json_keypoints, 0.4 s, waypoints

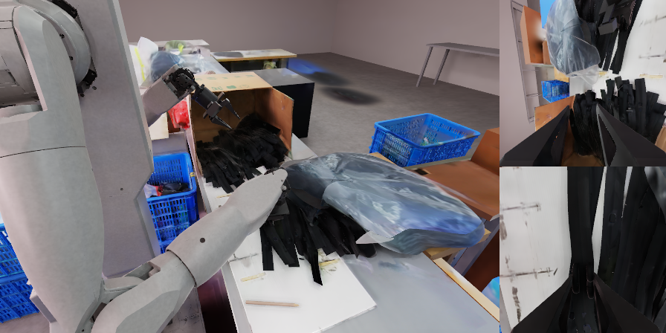R 443 -135 26, 4 33 -94, 99 -16 -1, 31. L 411 103 282, 68 -27 -69, -71 1 -70, 43. Camera 174 -689 628, 30 79 -54, 94 -35 0
{"right": {"points": [438.5, -175.1, 139.0, 418.2, -131.4, 26.2, 468.2, -139.2, 25.5]}, "left": {"points": [330.1, 135.5, 363.8, 388.9, 103.4, 259.5, 433.3, 102.5, 303.5]}}

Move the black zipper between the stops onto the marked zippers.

{"right": {"points": [437.3, -172.8, 139.0, 432.1, -131.4, 26.0, 451.9, -134.5, 25.8]}, "left": {"points": [330.4, 135.5, 364.5, 389.6, 102.7, 260.6, 433.9, 102.2, 304.8]}}
